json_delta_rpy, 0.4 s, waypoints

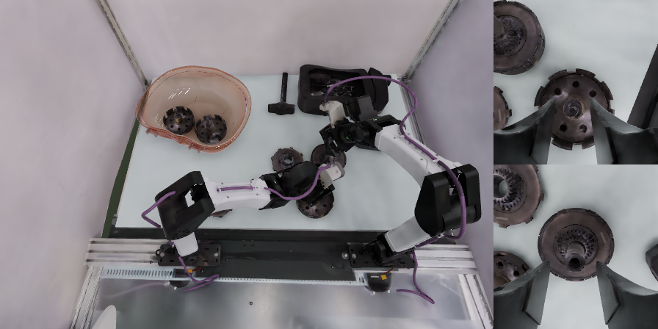R 344 -173 118, 41 38 -83, 65 -76 -2, 54. L 191 -117 107, 34 -75 -57, -91 -41 0, 39. Camera -156 64 950, 46 6 -88, 2 -100 -6

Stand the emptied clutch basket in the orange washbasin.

{"right": {"position": {"x": 7.9, "y": 4.7, "z": -26.7}, "rotation": {"roll": 0.5, "pitch": -1.9, "yaw": 0.5}, "grip": 0.64}, "left": {"position": {"x": 1.1, "y": -3.4, "z": -21.0}, "rotation": {"roll": 0.5, "pitch": 0.2, "yaw": 0.0}, "grip": 0.39}}
